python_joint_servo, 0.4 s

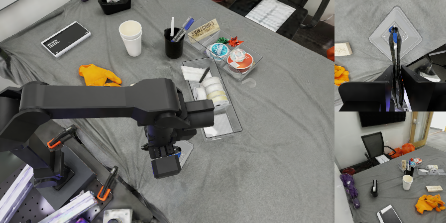R joints -40 101 85 -77 -1 -4, 236 -195 170, -4 6 -100, -59 -81 -2, 12. Camera 115 -331 725, 35 29 -89, 64 -77 0
arm.servo_j([-0.700, 1.771, 1.475, -1.346, -0.018, -0.066])
arm.gripper.move(0.012)

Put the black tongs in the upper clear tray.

arm.servo_j([-0.693, 1.953, 1.534, -1.353, -0.009, -0.063])
arm.gripper.move(0.000)
